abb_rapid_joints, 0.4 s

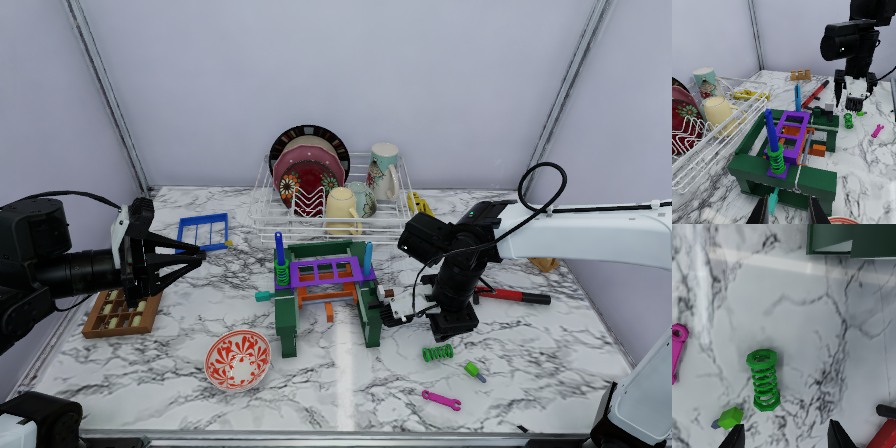R joints 48 94 65 -58 2 -49, 201 -181 87, 6 3 -100, 99 13 7, 46. L joints -13 38 29 -8 50 17, 201 221 259, 43 -88 -19, -90 -42 -7, 24. Camera -186 11 652, 77 -1 -64, 0 -100 2
T_ROB_R: MoveAbsJ [48.1,94.5,65.1,-57.6,1.7,-49.4], vmax, fine, tool0;
T_ROB_R: g_MoveTo 46.3;
T_ROB_L: MoveAbsJ [-13.0,38.5,28.7,-8.0,50.5,17.1], vmax, fine, tool0;
T_ROB_L: g_MoveTo 23.9;

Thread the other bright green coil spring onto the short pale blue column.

T_ROB_R: MoveAbsJ [47.3,94.0,63.8,-60.1,0.0,-50.6], vmax, fine, tool0;
T_ROB_R: g_MoveTo 47.0;
T_ROB_L: g_MoveTo 23.7;
